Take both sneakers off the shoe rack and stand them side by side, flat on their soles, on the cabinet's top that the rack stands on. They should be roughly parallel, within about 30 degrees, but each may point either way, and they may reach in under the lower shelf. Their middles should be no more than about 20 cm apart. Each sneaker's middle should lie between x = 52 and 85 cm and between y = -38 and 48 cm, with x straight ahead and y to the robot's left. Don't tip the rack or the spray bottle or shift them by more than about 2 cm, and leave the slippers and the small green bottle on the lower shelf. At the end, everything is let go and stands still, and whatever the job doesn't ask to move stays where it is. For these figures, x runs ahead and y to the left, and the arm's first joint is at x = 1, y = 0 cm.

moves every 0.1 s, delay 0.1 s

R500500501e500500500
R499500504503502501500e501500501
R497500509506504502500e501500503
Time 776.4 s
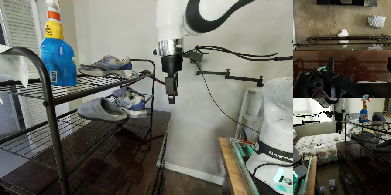C516 R525543368516599505468510406089e630445349

R495500516509506503500e502500505
R492500521513508505500e503500507
R489501525515510507500e503500509
R486501527517511509500e503500511
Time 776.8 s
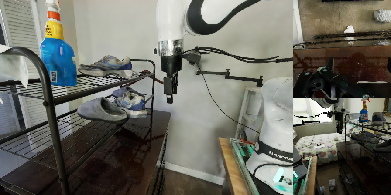C516 R524542373514598514461519410089e630445350

R483500528518512511500e503500513
R480499527519513514500e503500514
R477498525519513516500e503500515
R475497522518512518500e503500515
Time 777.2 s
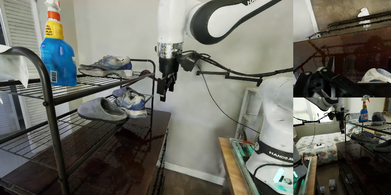C516 R519542382505595532447530420089e630445353

R473496517516511520500e502501516
R471496513514509522500e502501516
R469496508512508523500e501501516
R469497503510506524500e500501516
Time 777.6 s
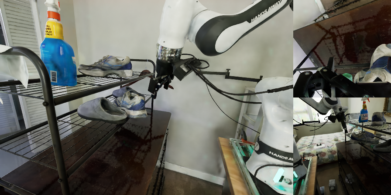C516 R511540386493589546435531430089e630445357

R470497498508505524500e500501516
R472498493505504523500e499501515
R474499489503502522500e499501515
R476500487501501520500e498501514
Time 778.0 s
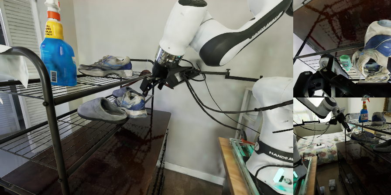C516 R502539386475580554425520436089e630445361

R479501486500500518500e498501513
R482501485499499516500e498501511
R485502486498499513500e499501510
R489502489498499510500e499501508
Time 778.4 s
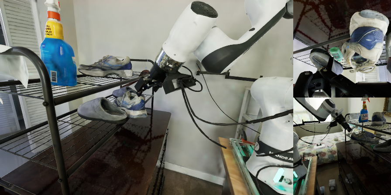C516 R496539382462574555423508437089e629445364

R493501492498499507500e500501506
R495500496498499505500e501501504
R497500498499499503500
R498500499
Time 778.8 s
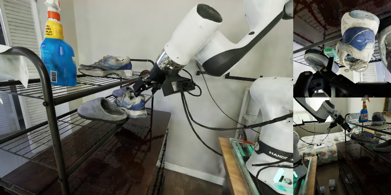C516 R494540380458573554423502437089e628445365

hold
hold
hold
hold
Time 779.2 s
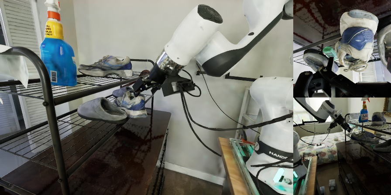C516 R494540379457572554423501436089e628445365

hold
hold
hold
R495508507497503504500
R488518513495506507500
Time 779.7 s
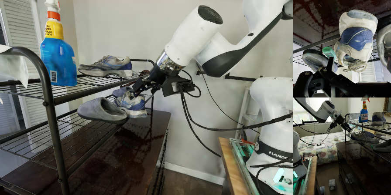C516 R493540379456572554423500436089e628445366

R484526519495507506500
R482530521497506504500
R481528520498504502500
R480523517500503501500
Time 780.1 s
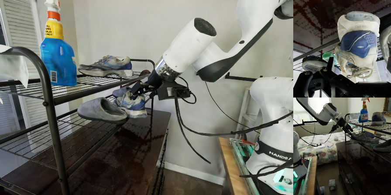C516 R491548384454572552420491441089e623445365

R480517516
R481513514
R482510512
R484508511
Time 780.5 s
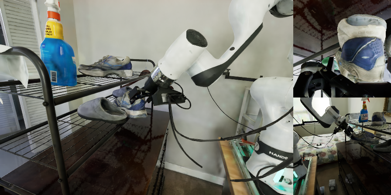C516 R488552387454572552419491442089e617445363

R485507511
R486507511
R486508511
R487507510
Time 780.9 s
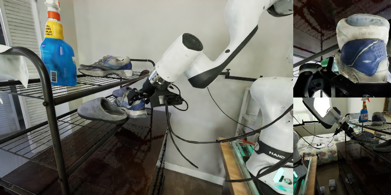C516 R487554388454572552419491442089e614446362

R488505508
R489502507
R490501506
R491500506
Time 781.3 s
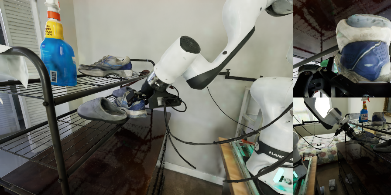C516 R486555389455572552419491442089e612446361

R492501505
R494501502
R497501500
hold
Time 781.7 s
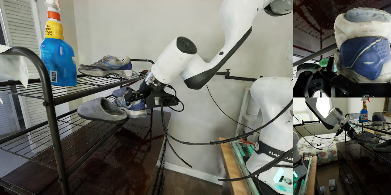C516 R484555391455572553419491442089e610446361

hold
hold
R501498500
R501498500
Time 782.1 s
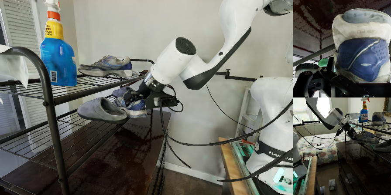C516 R483556390455572553419491442089e609446360

R501499500
R502499500
R502499500
R502499500
R502499500
R502499500
R502499500
hold
hold
hold
R502500500
R502501500
R502501500
R502501500
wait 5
R500500500500500500460
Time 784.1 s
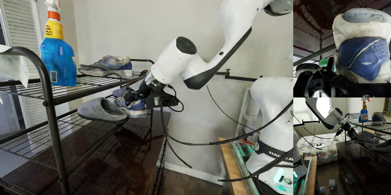C516 R484555390454572553419491442089e610446360

R500500500500500500460
R500500500500500500460
R500500500500500500460
R500500500500500500460
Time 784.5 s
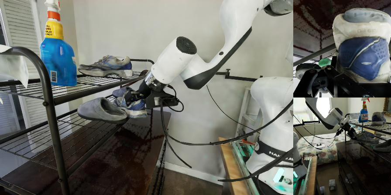C516 R484555390454572553419491442080e610446361

R500500500500500500460
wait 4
R501496500
R501491499502500501490
R505485494503500502490
R508480489504500502490
R509479487504500503490
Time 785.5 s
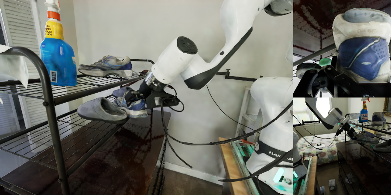C516 R484555390455571553419492442080e611446361

R507481487503500503490
R506483490502500503490
R505485492502501503490
R504486492502501502490
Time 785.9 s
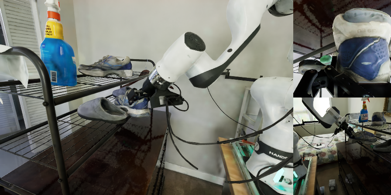C516 R488552386454570554419492441080e616445362

R503487492502501502490
R501488493502501502490
R500490495
R499491497
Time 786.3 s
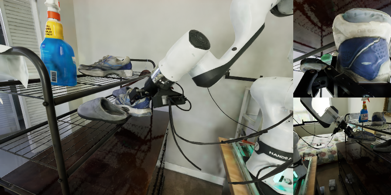C516 R489550385454569555420493441080e618445362

R498492498
R497492498
R497492498
R497492498
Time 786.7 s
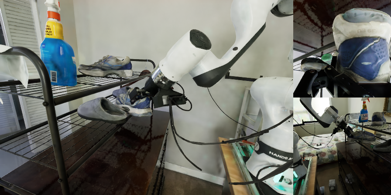C516 R489550384454569556419493441080e619445362

R497494499
R497496500
R497498501
R497499501
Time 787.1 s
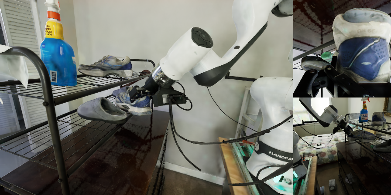C516 R489548384453568556419492442080e619445362

R497500501
R498500500
R498500500
hold
hold
hold
R499502500
R499502500
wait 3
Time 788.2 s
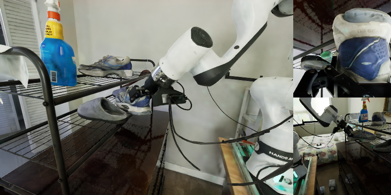C516 R489548384453568556419492442080e619445362

hold
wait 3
R513499494
R526499487
R539499480500501500490
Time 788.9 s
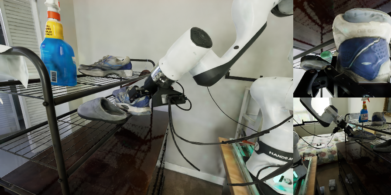C516 R489548383453568557419493442080e620445362

R550498475
R552497476500501500490
R553499474
R553501472
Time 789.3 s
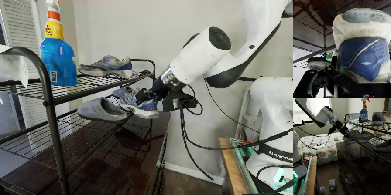C516 R499548376453566559419494442080e627445364

R554503470
R544504477498502499490
R541506474
R539508471498501498490
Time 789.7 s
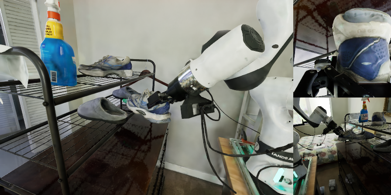C516 R508548368453565559419493442080e635446366

R540511465498500498490
R533510472
R530513471
R528515470499500497490
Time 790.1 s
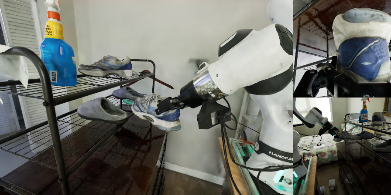C516 R516550358452565559419493441080e638447367

R529518464499500497490
R524516472499500497490
R520521471499500497490
R517526471500500497490
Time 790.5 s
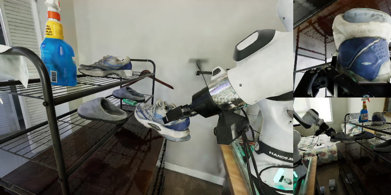C516 R520553347450565557421493439080e636446365

R516530466500499496490
R514526474500500496490
R509529474500500496490
R502531473500500496490
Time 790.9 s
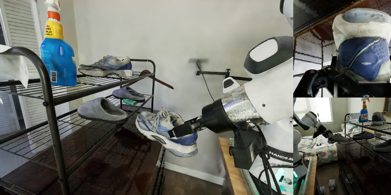C516 R523560338449565556423494437080e631445361

R499535468500499496490
R491541468500498496490
R485545469500497496490
R482542476500496497490
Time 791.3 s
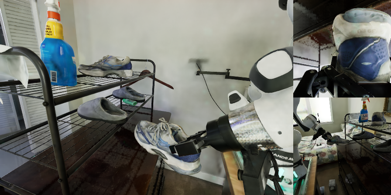C516 R522568329448565555424495435080e621445353

R475541483500496497490
R470540488500496497490
R471534493500497497490
R466531501500498497490
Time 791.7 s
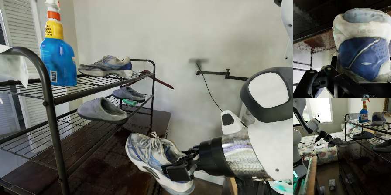C516 R516577324446564554428496431080e610446345

R462529507499498497490
R458528510499497497490
R455525514499497497490
R455522516500498497490
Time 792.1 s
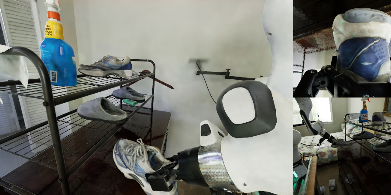C516 R504583325444564553430498429080e599450339

R457519516500498497490
R460517515500497497490
R465515514500497497490
R470513513500497497490
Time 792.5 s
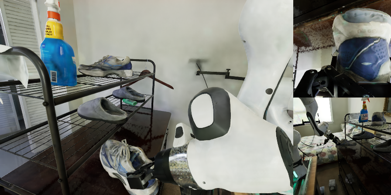C516 R490587329443563553431498428080e590454336

R479510511500498496490
R484510510499498496490
R487509509499498496490
R489508509499497496490
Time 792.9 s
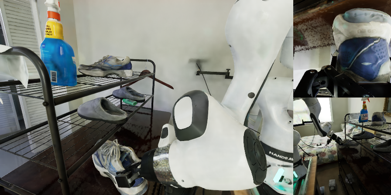C516 R483589331442563552432498427080e585457335

R490508509499498496490
R492508509499498497490
R495507508500498497490
R496508508499498497490
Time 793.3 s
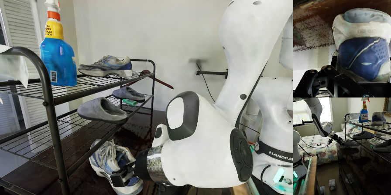C516 R481590333442562552432498427080e583458335

R496509508499499496490
R496509508499499497490
R498508508499499497490
R500507506499499497490
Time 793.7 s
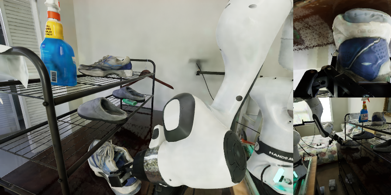C516 R479591333442562552433499426080e582459335

R501506506498499497490
R501504505498499497490
R502504505498499497490
R502503506499499497490
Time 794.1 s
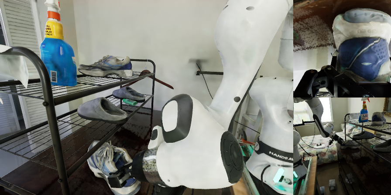C516 R479592334442563551433498426080e581460335

R502502505500499498514
R503501504500500498509
R503501504500500499509
R503501502
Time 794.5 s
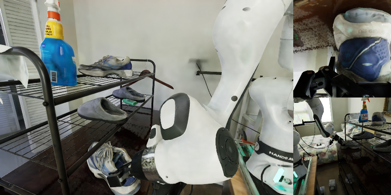C516 R478592335442564551433499426087e581460335

R504501499
R504501499
R504501499
R504501499
R503500499
R502500499
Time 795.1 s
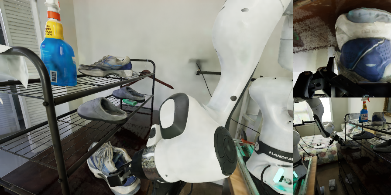C516 R479593335443564551433500425089e581459335

R502499499
hold
hold
hold
hold
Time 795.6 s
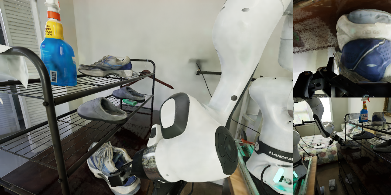C516 R479592335443565551433500425089e582459336

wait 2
R507487493
R514474487
R520456486500499500500
R524442488
R521431502501497498461
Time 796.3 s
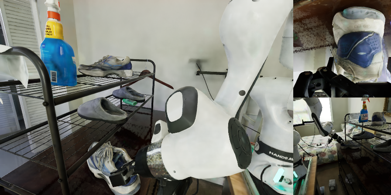C516 R481586331441565548435498424089e587456338

R518426514501495497461
R513426530500492496463
R510429540499490495474
R508434548498488495484
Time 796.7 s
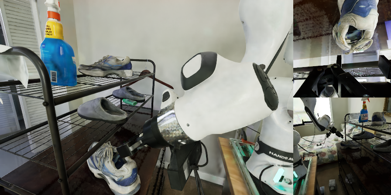C516 R484562334439566544441499419055e605448349

R507437551497487494494
R507442553497486494500
R506444554498485494500
R505447556498485495500
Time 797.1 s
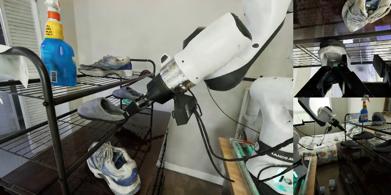C516 R484545348437569535452500412049e620445359

R503450557499485495500
R501452558499485495500
R499454558499485495500
R496456558499484495500
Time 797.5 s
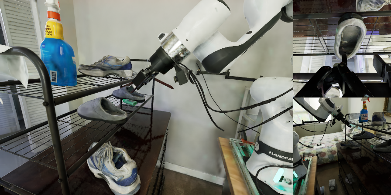C516 R485529367435572524465501406049e633447369

R492455558499483495500
R488455560500483495500
R486456562501484494500
R485457563501484493500
